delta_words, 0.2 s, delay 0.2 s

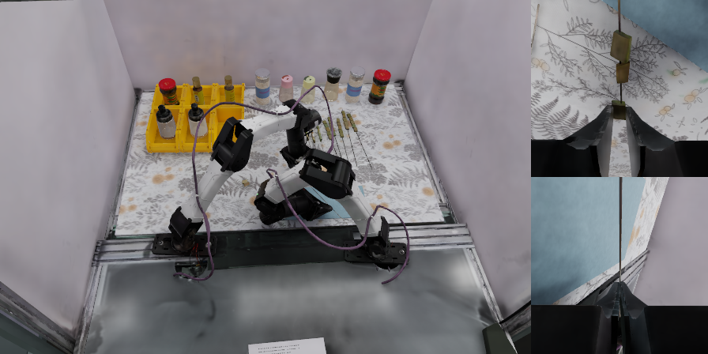R 205 1108 721, 75 43 50, 35 -90 26, 1. L 98 1101 890, 14 97 -21, -82 -1 -58, 13. Camera 1155, 0 79 61, 100 0 0

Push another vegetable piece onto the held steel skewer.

R near 1 tipaway 0 close 1 L right 3 near 9 cw 1 close 2
